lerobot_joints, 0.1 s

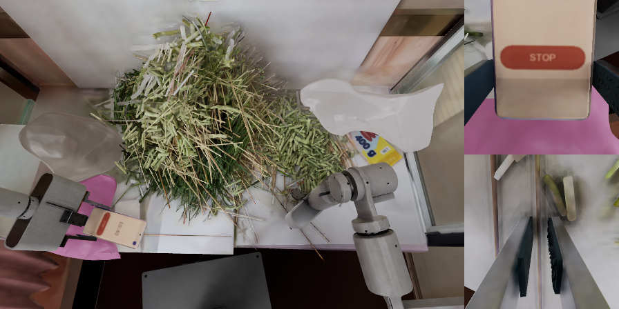R joints -74 71 86 -86 20 101 -29, 400 -400 9, 0 0 -100, 52 -85 0, 11. L joints -134 -84 152 -72 -56 83 61, 451 180 112, -13 -26 -96, -91 41 1, 76. Torso joints 283. Base. Camera 332 -197 776, 35 -3 -94, -16 -99 -3
{"right_j1.pos": -74.3, "right_j2.pos": 70.8, "right_j3.pos": 85.8, "right_j4.pos": -86.5, "right_j5.pos": 19.9, "right_j6.pos": 101.1, "right_j7.pos": -28.6, "right_grip.pos": 12, "left_j1.pos": -134.1, "left_j2.pos": -83.7, "left_j3.pos": 152.4, "left_j4.pos": -71.7, "left_j5.pos": -55.9, "left_j6.pos": 83.1, "left_j7.pos": 61.4, "left_grip.pos": 81, "t1.pos": 283.1, "forward.pos": 0.0, "left.pos": 0.0, "turn_left.pos": 0.0}

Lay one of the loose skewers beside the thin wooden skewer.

{"right_j1.pos": -74.3, "right_j2.pos": 70.8, "right_j3.pos": 85.8, "right_j4.pos": -86.4, "right_j5.pos": 19.8, "right_j6.pos": 101.0, "right_j7.pos": -28.7, "right_grip.pos": 7, "left_j1.pos": -134.1, "left_j2.pos": -83.7, "left_j3.pos": 152.4, "left_j4.pos": -71.7, "left_j5.pos": -55.9, "left_j6.pos": 83.1, "left_j7.pos": 61.4, "left_grip.pos": 68, "t1.pos": 283.1, "forward.pos": 0.0, "left.pos": 0.0, "turn_left.pos": 0.0}
